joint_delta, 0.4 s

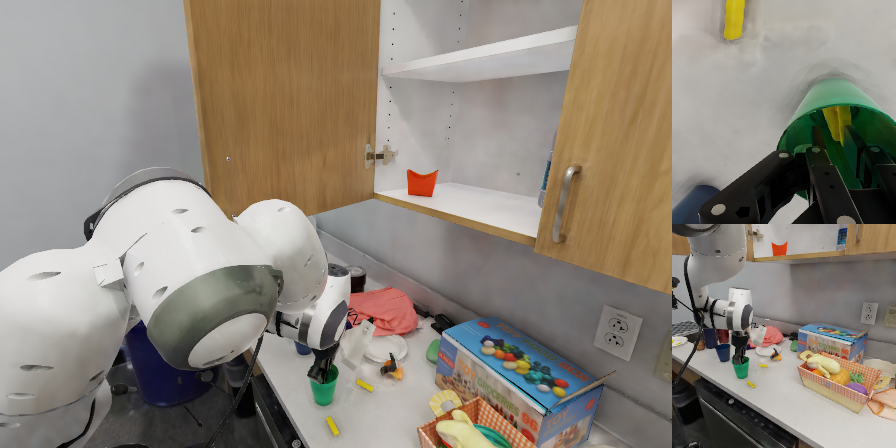R joints -31 34 55 -129 -35 147 -85, 474 273 58, -3 17 -99, -72 -69 -10, 21. Camera 248 -382 700, 36 88 -30, 93 -37 0

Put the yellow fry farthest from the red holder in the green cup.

R389431614471568463498499
